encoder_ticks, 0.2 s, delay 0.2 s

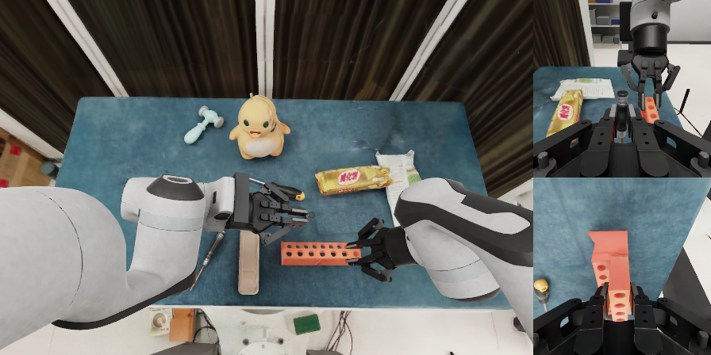R joints 16 -6 -24 -161 50 136 -8, 330 -198 101, -3 57 -82, -100 -5 0, 22. L joints -3 4 -15 -150 -99 118 107, 384 -65 184, 5 -94 -35, -100 -6 0, 11. Camera 194 -9 831, 39 2 -92, 6 -100 0
2226,1977,1778,211,2619,3601,1952,22,2014,2092,1879,344,920,3393,3268,11

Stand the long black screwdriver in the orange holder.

2226,1977,1778,211,2619,3601,1952,0,1977,2095,1838,280,752,3238,3373,0
